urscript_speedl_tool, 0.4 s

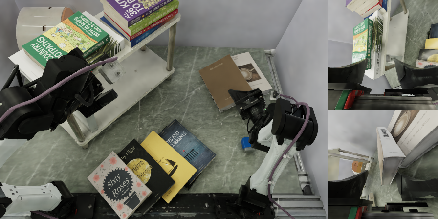R 320 888 598, -29 13 95, 46 89 1, 84. L -186 551 412, 17 48 86, 61 63 -48, 85. Camera 957, 3 86 52, 100 -4 0

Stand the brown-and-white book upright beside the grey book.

speedl(in_tool([-0.003, -0.013, 0.019, 0.00, -0.02, -0.01]), a=5) # right
rq_move(25) # right
speedl(in_tool([0.000, 0.000, 0.000, 0.00, 0.00, 0.00]), a=5) # left
rq_move(0) # left
